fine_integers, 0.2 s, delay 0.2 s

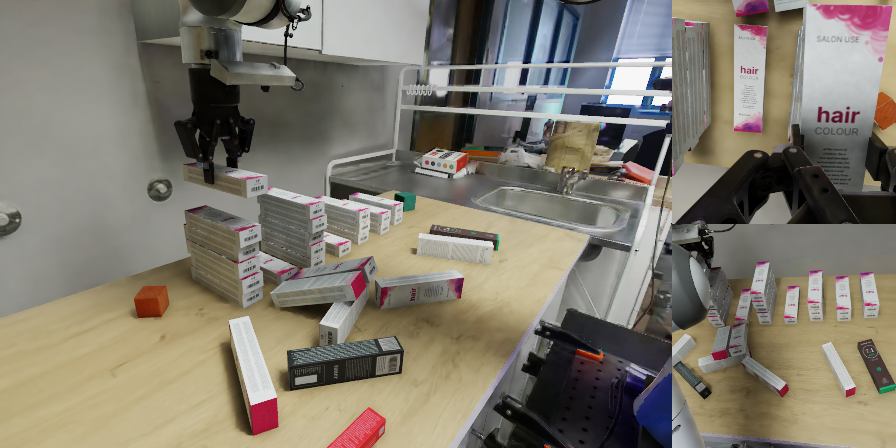R 678 248 224, 2 2 -100, -12 99 1, 45. Camera 135 569 365, 62 -70 -35, -75 -66 2
67810,24778,22418,-1804,31145,218,4468

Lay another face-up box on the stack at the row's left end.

69817,25518,19000,-913,31448,17,554
